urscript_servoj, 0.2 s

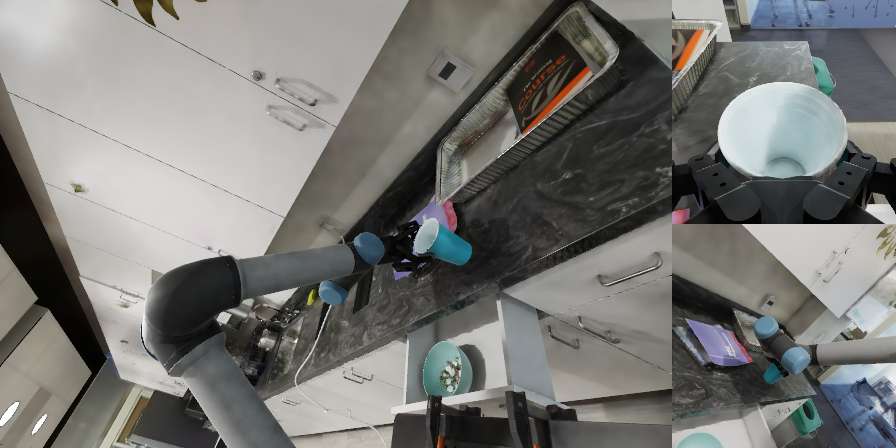R joints -170 -56 109 -132 -147 102, 553 28 331, 5 -84 -54, -100 -6 0, 85. Camera 57 -530 733, 59 78 -21, 23 -41 -88
servoj([-2.9610, -0.9792, 1.8964, -2.3046, -2.5576, 1.7871])
rq_move(1)

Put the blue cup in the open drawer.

servoj([-2.9593, -0.9860, 1.9034, -2.3023, -2.5575, 1.7922])
